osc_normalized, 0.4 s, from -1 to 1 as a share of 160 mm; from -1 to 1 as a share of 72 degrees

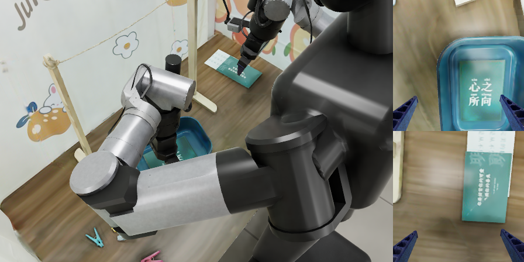R 353 -248 121, 26 5 -96, 12 -99 -2, 103. L 323 196 121, 6 17 -98, 93 -36 -1, 103. Camera -40 459 929, 36 -41 -84, -76 -65 0

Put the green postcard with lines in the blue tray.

[0.043, -0.243, -0.414, -0.001, -0.048, -0.051, -1.00, -0.058, 0.572, 0.100, -0.053, 0.021, -0.002, -1.00]
